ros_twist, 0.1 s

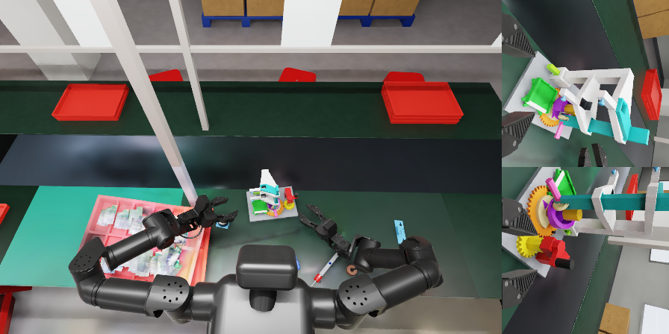R 446 -199 92, 76 56 -31, 62 -77 13, 45. L 422 139 173, 54 -65 -53, -77 -64 -1, 69. Camera -89 12 1319, 53 3 -85, 3 -100 -2

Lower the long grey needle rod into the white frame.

right_twist: {linear: {x: -0.046, y: -0.078, z: -0.008}, angular: {x: -0.28, y: 0.08, z: 0.59}}
right_gripper: {position: 0.036}
left_twist: {linear: {x: 0.000, y: 0.000, z: 0.000}, angular: {x: 0.00, y: 0.00, z: 0.00}}
left_gripper: {position: 0.069}
